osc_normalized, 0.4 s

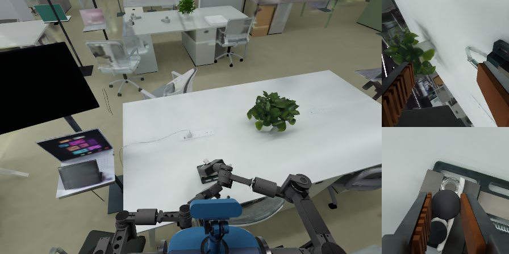R 527 -29 98, 48 30 -83, 52 -85 0, 18. L 389 -105 140, 59 -71 -39, 6 52 -85, 43. Camera -41 78 1137, 67 -2 -75, -3 -100 0

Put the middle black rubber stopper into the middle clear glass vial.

[0.000, 0.000, 0.000, 0.000, 0.000, 0.000, 0.67, 0.008, -0.127, -0.247, -0.307, 0.774, 0.342, -0.24]
